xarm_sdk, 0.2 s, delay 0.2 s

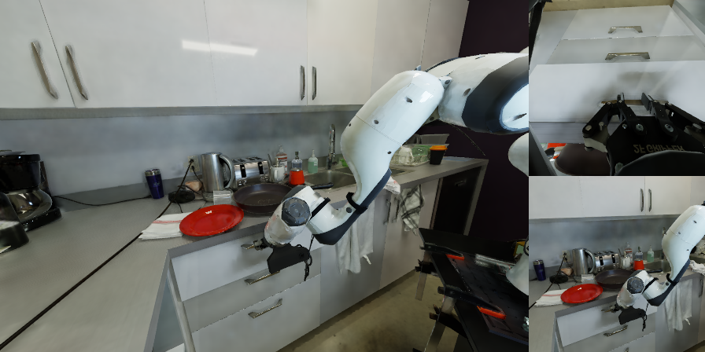R 725 135 -83, 53 -41 -74, 62 79 1, 45. Camera 417 613 351, 51 -82 -25, -86 -51 -7
arm.set_servo_cartesian([725.3, 134.5, -83.4, 179.3, 42.1, 141.3])
arm.set_gripper_position(426)

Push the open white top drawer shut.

arm.set_servo_cartesian([758.8, 115.9, -81.4, 180.3, 43.0, 143.4])
arm.set_gripper_position(432)
